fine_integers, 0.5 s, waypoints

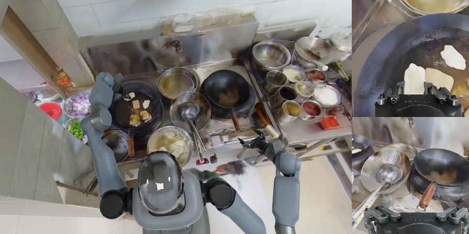R 309 -465 294, 77 28 -58, 36 -93 4, 103. L 740 237 167, 23 -25 -94, -84 -53 -7, 39. Camera -86 -47 1329, 47 -3 -88, -10 -99 -2
30942,-46456,29439,-26238,-5216,-13725,10320,74019,23656,16713,26185,-14593,4991,3949

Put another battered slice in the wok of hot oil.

30942,-46456,29439,-26238,-5216,-13725,10320,75851,24470,13170,26145,-14775,5234,3690
